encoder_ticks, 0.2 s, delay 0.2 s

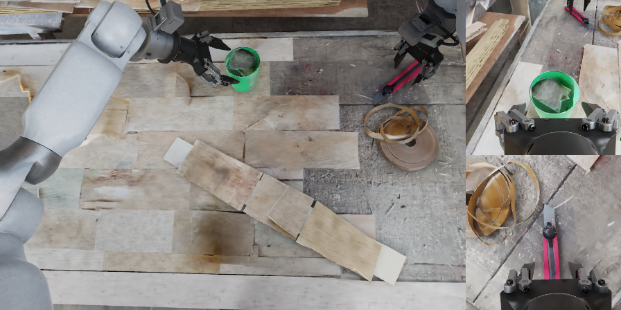R joints -148 -70 69 33 30 32 -66, 654 -334 22, 0 0 -100, 80 60 0, 56. L joints -1 -57 31 -58 -23 23 60, 653 70 76, 18 -66 -72, -97 -25 -1, 90. Camera 157 -2 857, 33 8 -94, 3 -100 -8
361,1256,2836,2422,2390,2417,1300,56,2034,1399,2405,1384,1788,2307,2736,90

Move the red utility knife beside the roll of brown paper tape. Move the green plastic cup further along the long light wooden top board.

340,1249,2838,2393,2390,2429,1303,52,2049,1352,2415,1428,1796,2291,2708,87
